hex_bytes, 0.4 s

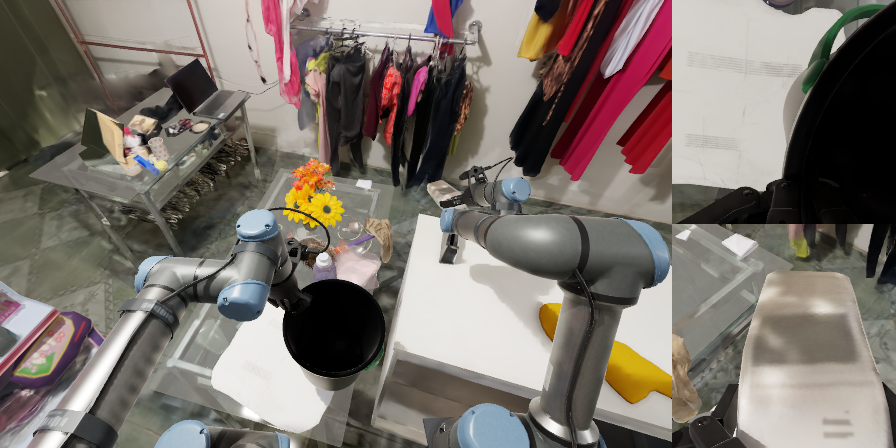R 425 829 898, -30 72 63, 91 0 42, 86. L -112 742 395, 11 99 -4, 95 -12 -29, 5. Camera 1035, 0 73 68, 100 0 0

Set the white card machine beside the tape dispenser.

437AAF4D9580807A98666800800800800800800FEE
